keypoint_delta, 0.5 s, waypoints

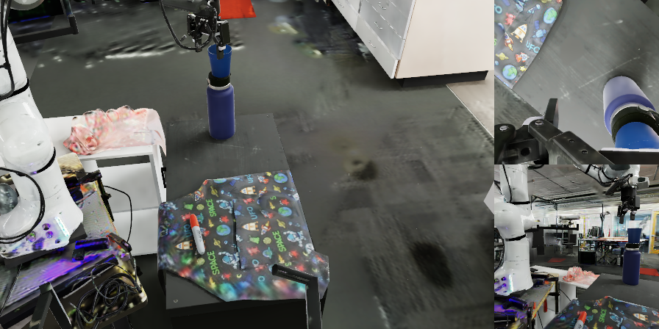R -112 607 1166, 1 99 -16, -72 11 68, 87. Camera 952, 0 66 75, 100 1 0

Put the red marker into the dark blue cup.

R442630360560461485499486370
